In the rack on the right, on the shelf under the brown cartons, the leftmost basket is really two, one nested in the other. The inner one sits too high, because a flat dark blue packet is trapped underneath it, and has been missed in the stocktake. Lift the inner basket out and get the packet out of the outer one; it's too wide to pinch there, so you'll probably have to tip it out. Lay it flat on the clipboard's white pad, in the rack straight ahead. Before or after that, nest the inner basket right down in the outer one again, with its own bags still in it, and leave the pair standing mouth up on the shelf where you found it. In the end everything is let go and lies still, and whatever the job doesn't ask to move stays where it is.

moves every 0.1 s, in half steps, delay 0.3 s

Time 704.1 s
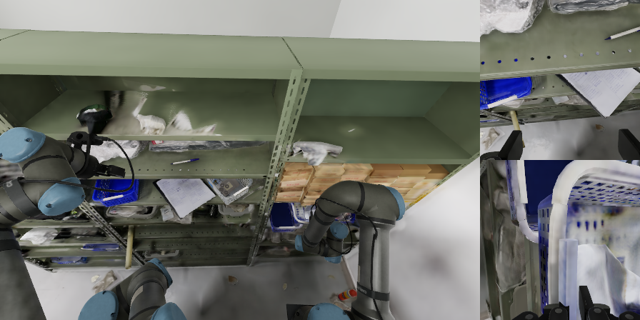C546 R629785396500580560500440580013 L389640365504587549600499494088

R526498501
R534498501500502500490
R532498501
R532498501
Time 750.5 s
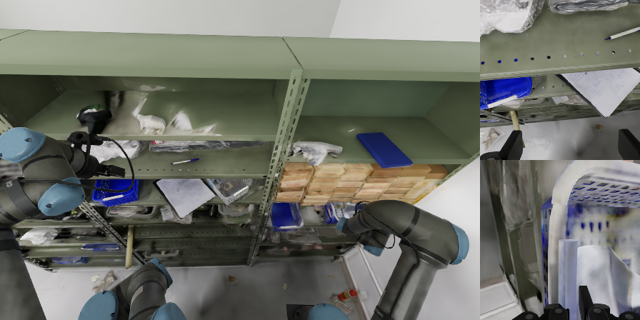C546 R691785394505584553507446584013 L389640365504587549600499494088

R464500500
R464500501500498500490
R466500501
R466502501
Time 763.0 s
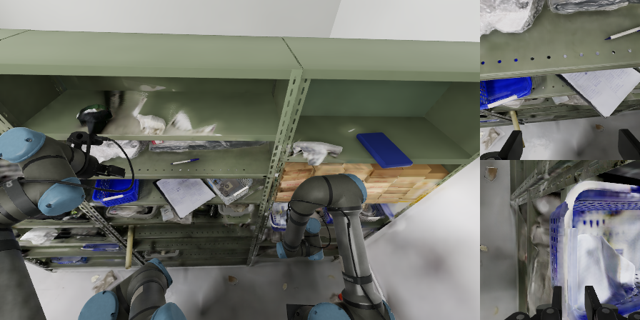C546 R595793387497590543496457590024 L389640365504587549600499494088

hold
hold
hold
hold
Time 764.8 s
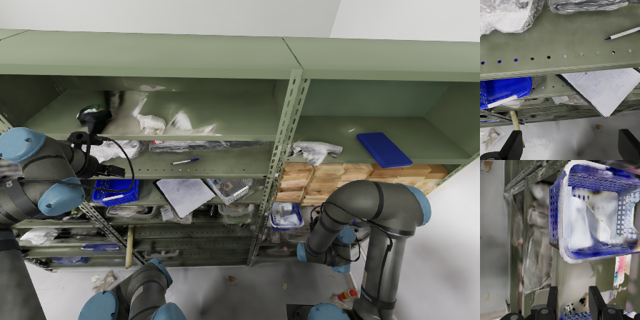C546 R620764373494585552493448585032 L389640365504587549600499494088

R586414476512496501505
R586412476512498499500
R580410480512498499505
R579410482512500499500
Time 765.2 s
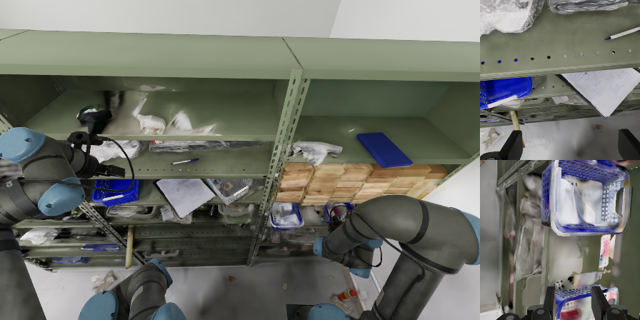C546 R636749368492582557491442581037 L389640365504587549600499494088

R571408487512500501500
R567406489512502501500
R560402496514502501500
R558400500514504501500
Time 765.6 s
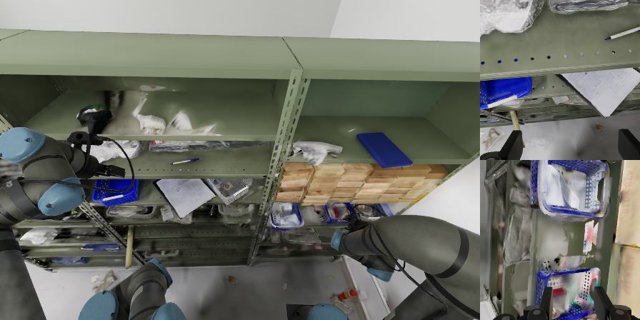C546 R650733365492577563491437577041 L389640365504587549600499494088

R551396507516506500507
R547392509516506500507
R540390514518508500509
R538388518516508500500
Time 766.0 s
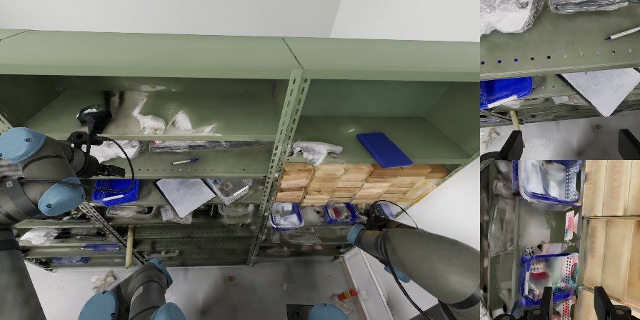C546 R661715365493572570492430571042 L389640365504587549600499494088

R531384525518512500505
R527380528518512498500
R521380532520512500500
R517378534518512500500
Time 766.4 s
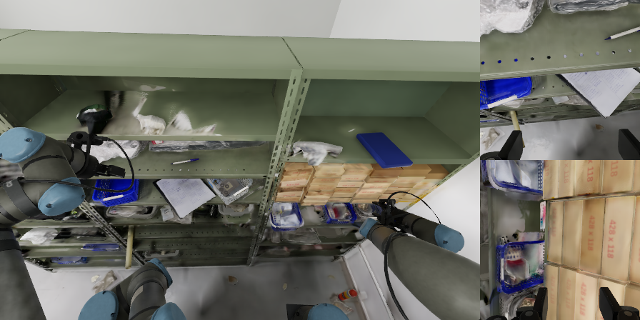C546 R668695368496564577496423564051 L389640365504587549600499494088

R516380537518512500500
R515378535518514500500
R517380534520512500507
R517378534520512500507
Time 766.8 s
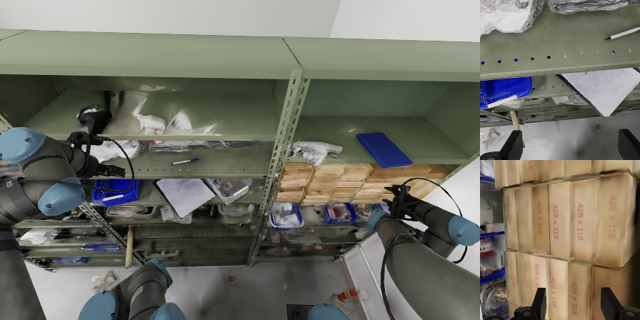C546 R671676373502555583501417555053 L389640365504587549600499494088

R510422521512508499506
R503466508506504499500
R500498498
hold
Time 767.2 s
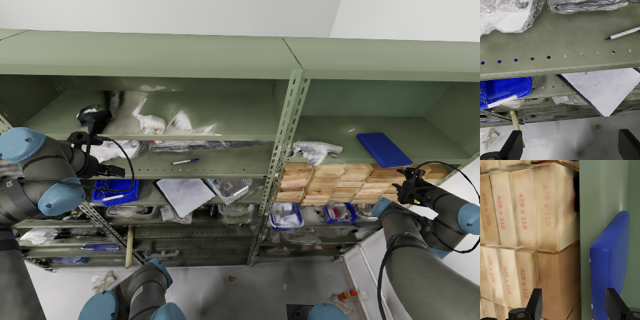C546 R674655380509545589505411545061 L389640365504587549600499494088

hold
hold
hold
R503500512510500499500
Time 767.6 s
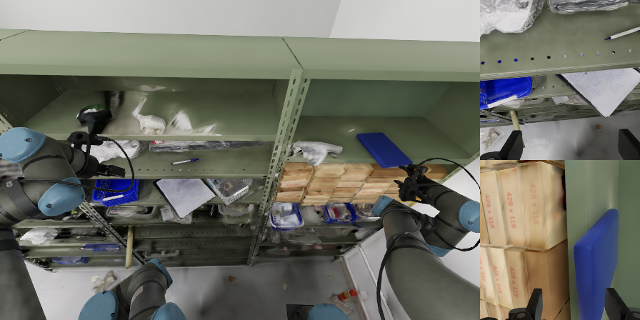C546 R674653380509544589505410544060 L389640365504587549600499494088

R504502524518500498500
R505506534524500498500
R503506532524500498500
R501506534526500497500
R501508532526500497500
R503508534524500498500
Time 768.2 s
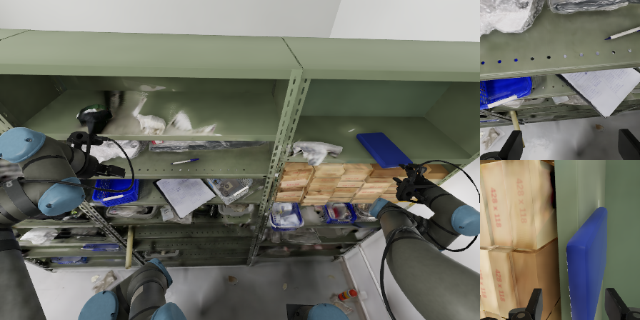C546 R675653384510533594504406533060 L389640365504587549600499494088

R503506534522500498500
R503502532518498498500
R501502528516498498500
R501500528512500499500
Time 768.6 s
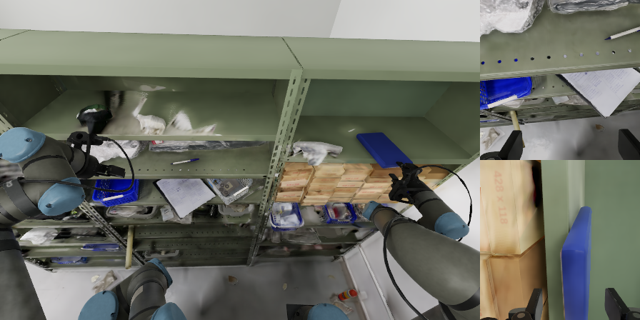C546 R676654390511518598502402517060 L389640365504587549600499494088

R501500530512500499500
R503500530510500499500
R503500530512500499500
R501500530512500499500
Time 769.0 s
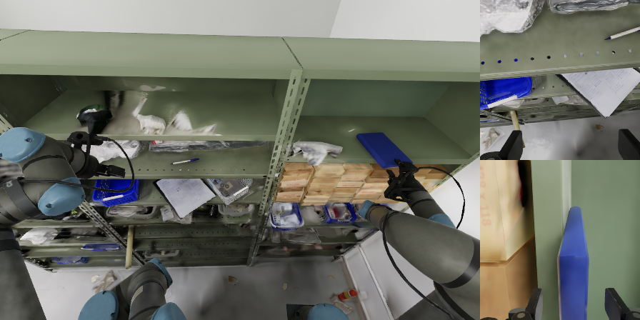C546 R677654396511507599501400507060 L389640365504587549600499494088

R500500520508500499460
R499502508502498500460
R498500502500500500460
R498500500500500500460
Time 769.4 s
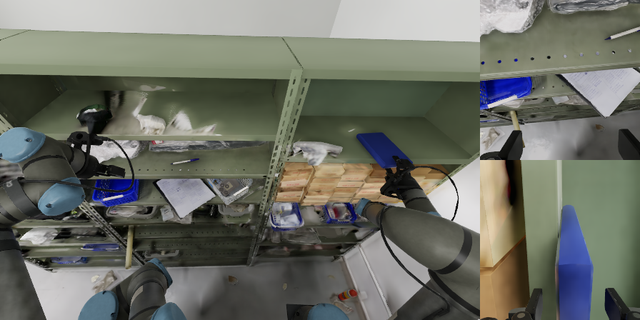C546 R677654400511501599500400500059 L389640365504587549600499494088

R500498500500500500473
R498500500500498500479
R498498500500500500479
R500500500500500500479
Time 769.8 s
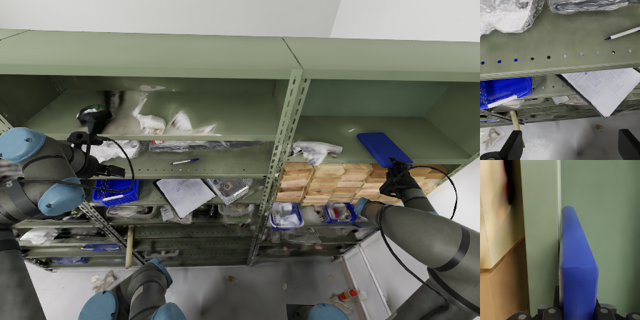C546 R677654401511500599500400500022 L389640365504587549600499494088

hold
hold
hold
hold
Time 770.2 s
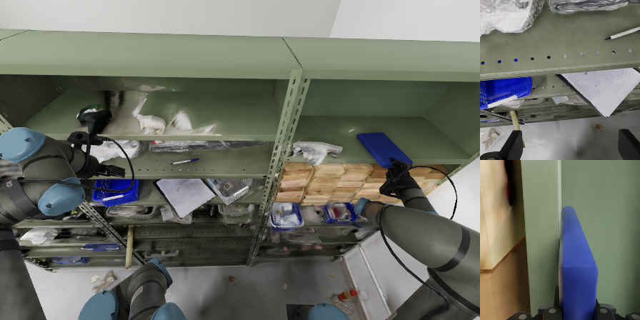C546 R677654401510500599500400500021 L389640365504587549600499494088

R500478496
R497458490498500500490
R480436458492500501490
R465432431484500502490
R455430408480500502490
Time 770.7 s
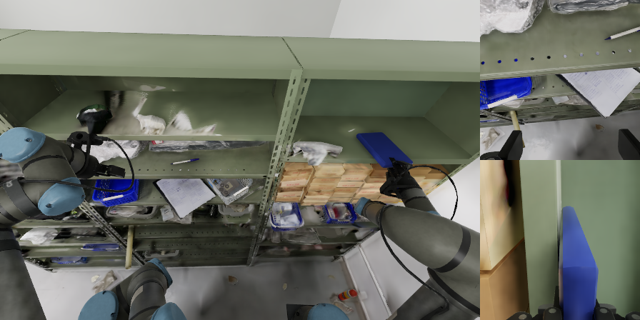C546 R677652401510501599501400501021 L389640365504587549600499494088

R453432406480500500490
R450432404478498500490
R447432409476498500490
R444432415472494501490
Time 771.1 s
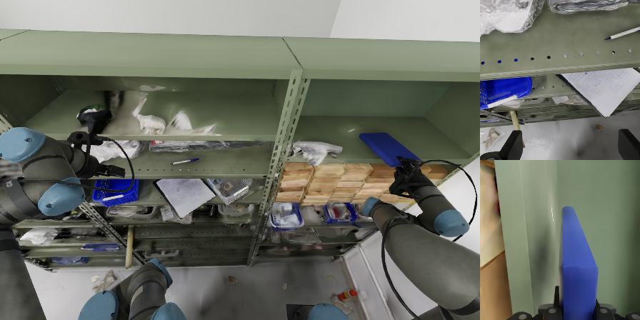C546 R670639386511512599502401512021 L389640365504587549600499494088

R440434419472492499490
R437434426470488499490
R435434430468486499490
R432434436466484497490
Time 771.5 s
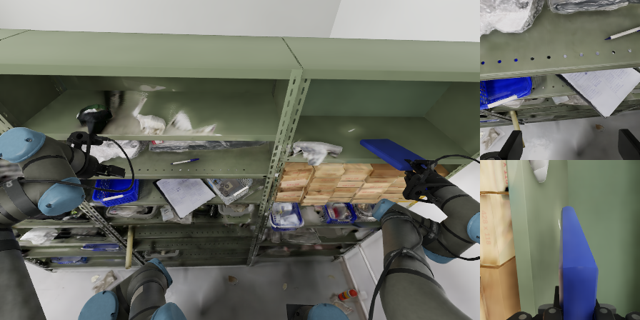C546 R662629372508527596502404527021 L389640365504587549600499494088

R430434437464482498490
R428434439464482498490
R428434439464482498490
R428434439463482496490
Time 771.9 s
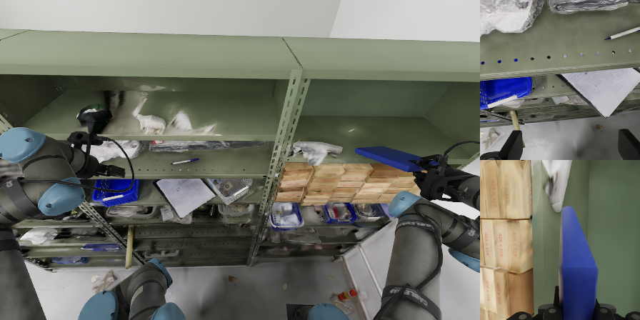C546 R648616358499550587497413550021 L389640365504587549600499494088

R428434439464482498490
R428434439464482498490
R428436439464482498490
R454460462476488498490
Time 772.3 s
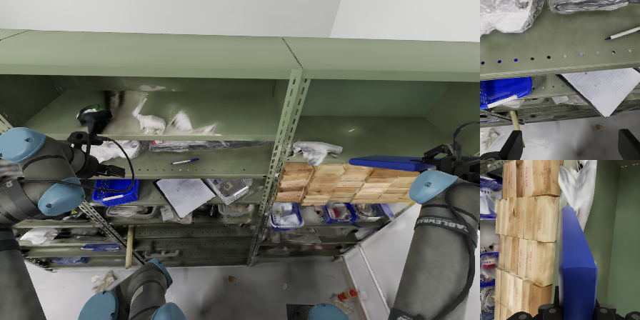C546 R635604346491569571489428569021 L389640365504587549600499494088

R481484486490494499490
hold
hold
hold
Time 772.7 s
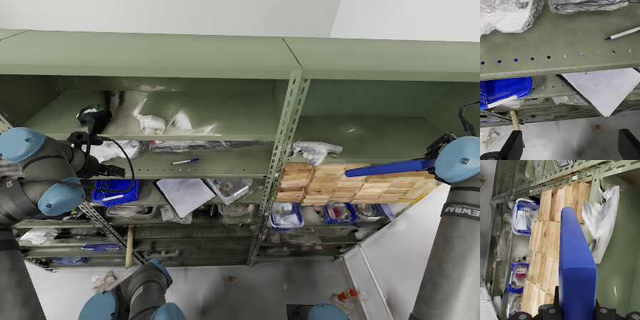C546 R626596339487580558482440578021 L389640365504587549600499494088

R494504505
R485514515500500504490
R469532531497498508490
R449548549495496511490
R426566561493494513490
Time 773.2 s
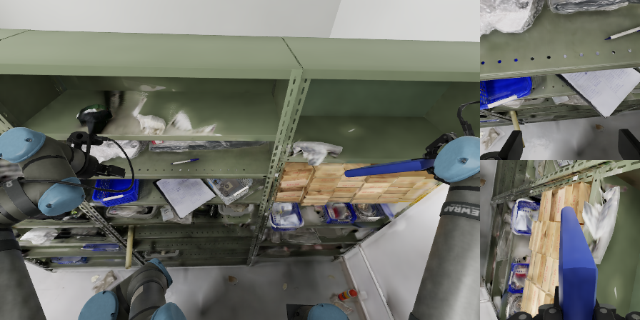C546 R625596340486580558482440578021 L389640365504587549600499494088

R406582569491494515490
R384596570488492517490
R364608568486492517490
R345618557484492518490
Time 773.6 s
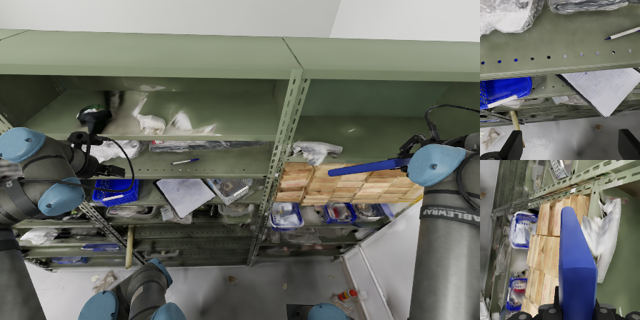C546 R613608350478581555485442580021 L389640365504587549600499494088

R329628543482492518490
R317636524479492516490
R311642500477492514490
R311646478477492512490
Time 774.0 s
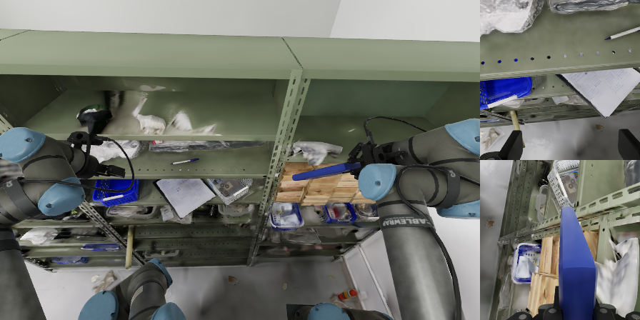C546 R586629361466583545487449585021 L389640365504587549600499494088

R315648454475490510490
R325646435477492508490
R341642415477492506490
R360638401478494504490
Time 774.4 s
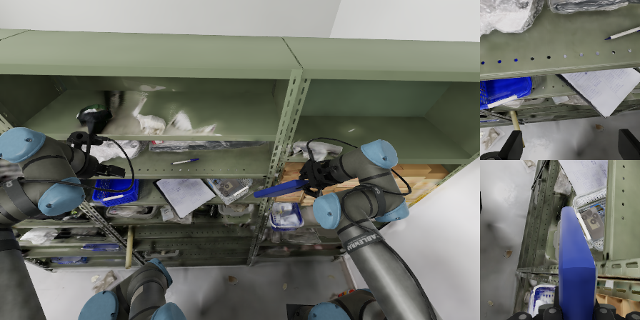C546 R555652360458585532486459590021 L389640365504587549600499494088

R381630393478492502490
R403620391482494500490
R423608395484494500490
R442594403486496497490
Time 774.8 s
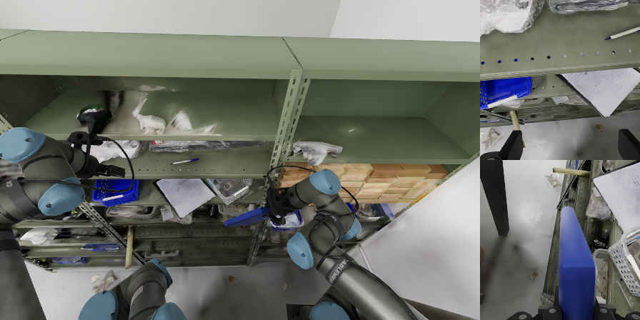C546 R524682342453587515482474595021 L389640365504587549600499494088

R457580414488496497490
R473564428490498497490
R483548447494498499490
R491528469
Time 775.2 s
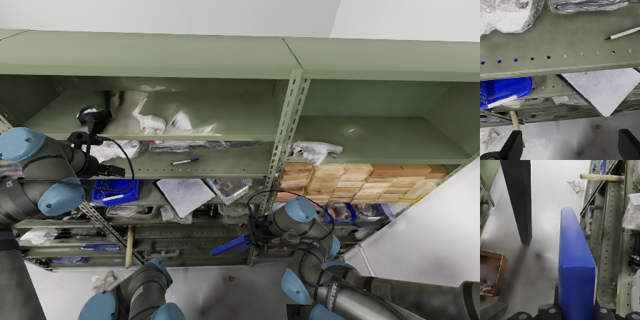C546 R512700324454589505479483596021 L389640365504587549600499494088

R497512486
hold
hold
hold
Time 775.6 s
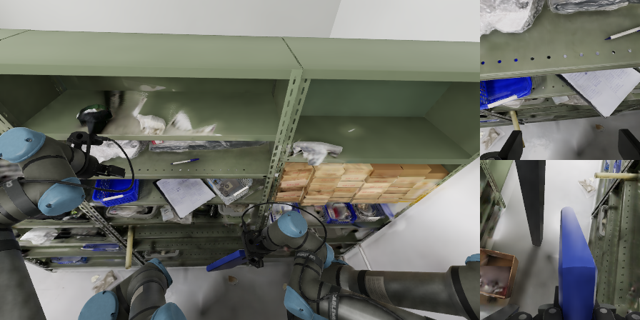C546 R509706316454589503478486597021 L389640365504587549600499494088

hold
R496500504
R484494518504498502490
R463484538510496503490
R445476558519496506490
R427472575525494508490
R412470591531494509490
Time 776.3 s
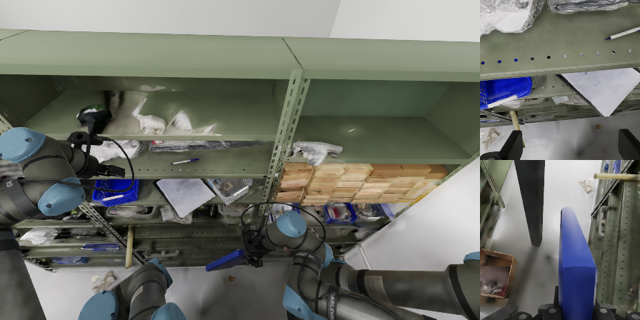C546 R507705319454589504477483596021 L389640365504587549600499494088

R396468605535492509490
R386468614539494508490
R377472622543494508490
R372478627545496508490
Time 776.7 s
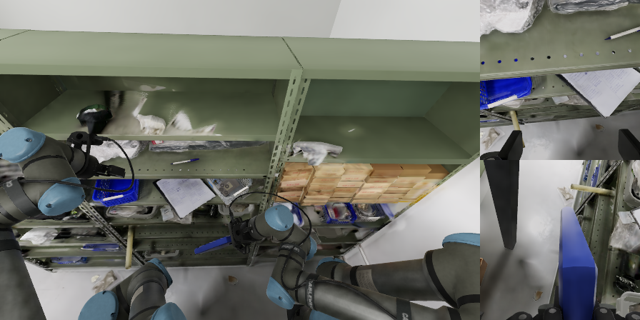C546 R492700335449584518475465590021 L389640365504587549600499494088

R372488631545498508490
R376498629547500507490
R381510624547502507490
R391522617547504505490
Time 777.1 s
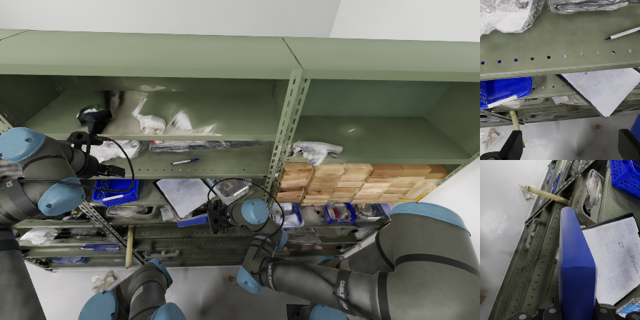C546 R469695358444573539475440576021 L389640365504587549600499494088

R404534608545506506490
R419546598543508504490
R434554587539508504490
R451562575536510502490
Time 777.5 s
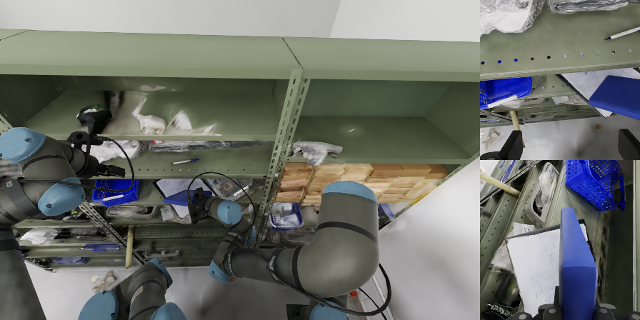C546 R450698378442558558479421558021 L389640365504587549600499494088

R468566561532510503490
R481568548530512503490
R492566537524510504490
R499562528520510502490
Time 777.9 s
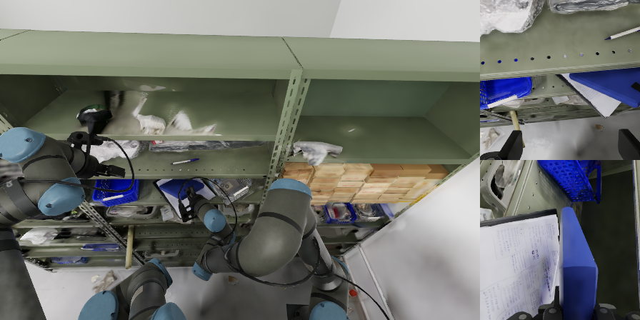C546 R439707394445540573484409537021 L389640365504587549600499494088

R504552522516508500490
R505540514512508501490
R503526506508504501490
R500512502
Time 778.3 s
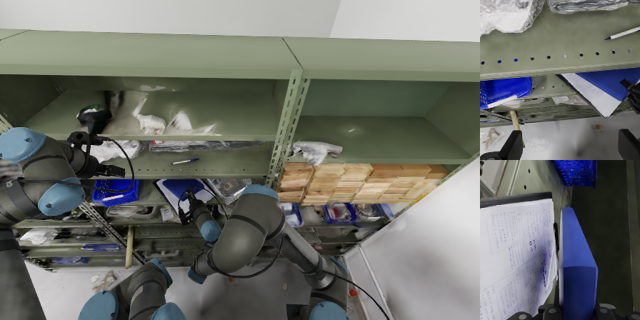C546 R438719401449526582488404524021 L389640365504587549600499494088

hold
hold
hold
hold
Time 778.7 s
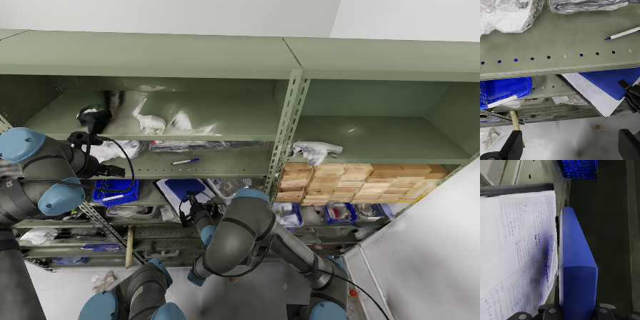C546 R438723402451522584489402519021 L389640365504587549600499494088

R495508509498500498490
R492516517
R490522523498502498490
R490522521
R488522521498504500490
R488522521
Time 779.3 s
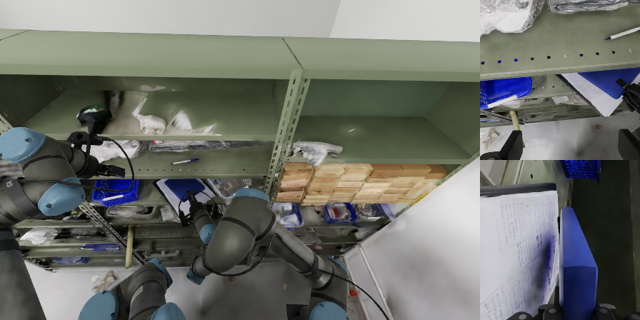C546 R437725404451523584488403520021 L389640365504587549600499494088

R495522511489502495514
R504520500483500490500
R509520489477500486522
R507516489479500488514
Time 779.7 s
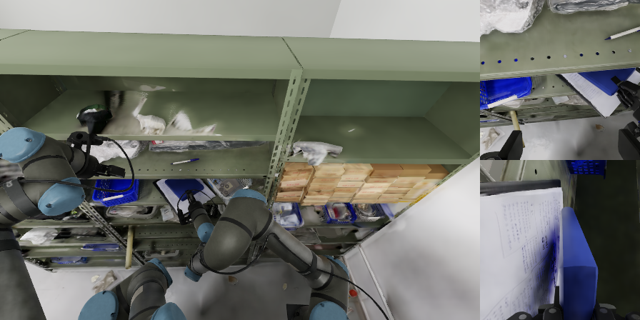C546 R435729408453525585488403522021 L389640365504587549600499494088

R507516487477500488513
R509514489477500486505
R511510485477500486507
R512506483479500488500
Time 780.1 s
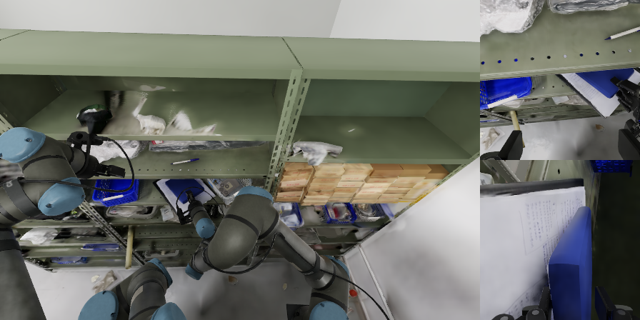C546 R436733406455539580481408534043 L389640365504587549600499494088

R517488470483500494500
R524472461489502495500
R531454445496502498506
R534446434498500498506
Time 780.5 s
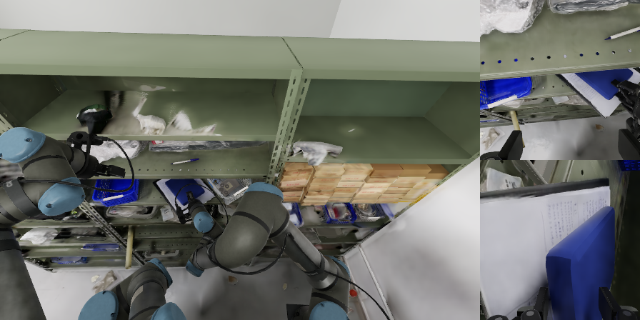C546 R438735403459555573473417548050 L389640365504587549600499494088

R539440426498500500513
R541436424500500500508
R541438424500500500514
R541438424500500500507
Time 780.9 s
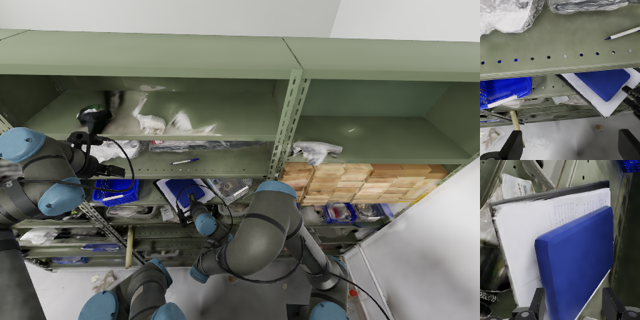C546 R444728393460557572472418550056 L389640365504587549600499494088

R526460453500500500506
R510482479
hold
hold
